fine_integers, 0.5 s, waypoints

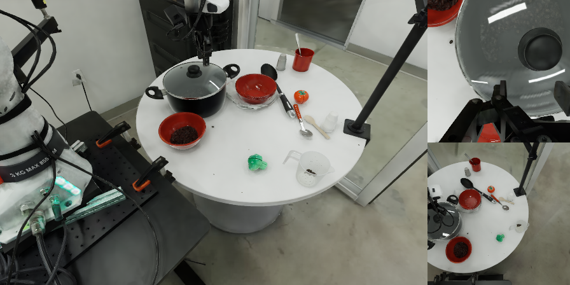R 563 85 187, -2 -2 -100, 44 90 -2, 59. Camera 61 -467 594, 45 47 -75, 69 -72 -4
56300,8487,18709,-7123,-30402,316,5860

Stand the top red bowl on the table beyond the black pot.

61993,-282,16961,-7419,-30020,1826,4504
